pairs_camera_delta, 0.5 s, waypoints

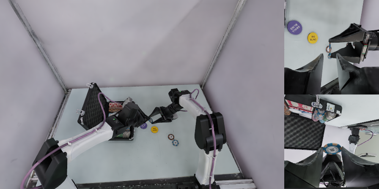R 62 147 825, -70 57 43, 35 80 -49, 39. L 21 138 792, 45 -10 89, 70 -58 -43, 27. Camera 869, 0 -66 -75

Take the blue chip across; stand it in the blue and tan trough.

R: position x=+0 y=+0 z=+0 grip=-11 | L: position x=+17 y=+6 z=+19 rotation rx=-0.1 ry=+0.1 rz=+0.1 grip=+1
